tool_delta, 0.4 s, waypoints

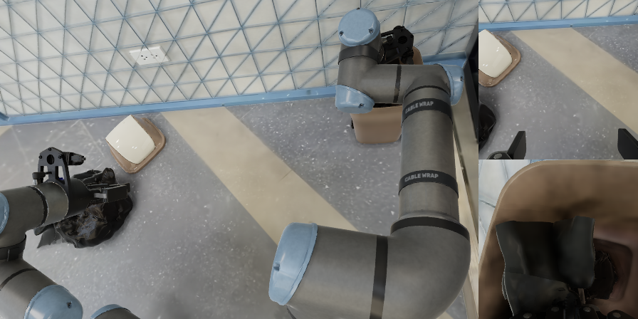R 136 819 608, 18 94 29, 13 27 -95, 10. L -500 622 287, 5 87 49, 99 1 -14, 87. Camera 1055, -26 86 43, 96 29 0

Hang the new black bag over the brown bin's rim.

R539496313511491511490
